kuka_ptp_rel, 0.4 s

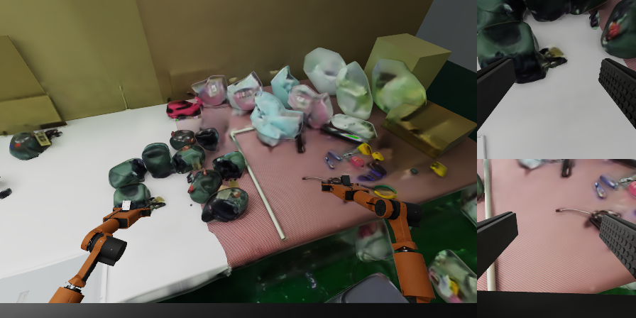R joints 113 -78 -86 -77 17 52 -10, 626 -390 296, 75 1 -66, 1 -100 0, 73. L joints -80 -88 104 -100 17 45 -20, 555 404 233, 74 3 -68, 0 -100 -4, 73. Torso joints 150. Base. Head 0 47. Camera 58 0 1047, 69 0 -73, 0 -100 0

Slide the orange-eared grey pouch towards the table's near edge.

SET_base({forward 19.3, left -2.9, turn_left -1.16})
